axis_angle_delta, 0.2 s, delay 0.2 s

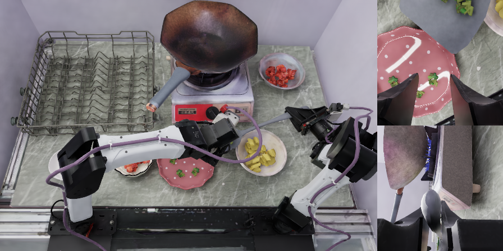R 346 -355 124, 87 49 -3, 5 -16 -99, 13. L 196 -72 115, 47 -29 -83, -57 -82 -4, 43. Camera -179 23 956, 48 -4 -87, -1 -100 4

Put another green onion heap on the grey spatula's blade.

right position: 0.0 0.0 0.0; rotation: -0.87 -0.49 0.03 0.1; gripper: 0.0
left position: -2.4 3.2 -2.6; rotation: -0.91 -0.40 0.12 3.6; gripper: 4.4
